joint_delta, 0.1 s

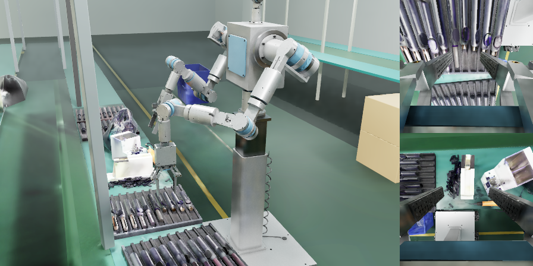R joints 123 -99 -105 -97 -6 107 15, 468 -160 239, 42 1 -91, 0 -100 -1, 93. L joints -125 -79 145 -77 -34 91 42, 494 267 116, 0 0 -100, -100 0 0, 63. Torso joints 166. Base. Camera 811 1719 920, -29 -89 -34, -95 30 0

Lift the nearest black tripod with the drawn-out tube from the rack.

L500500500500500500500502 B510500500
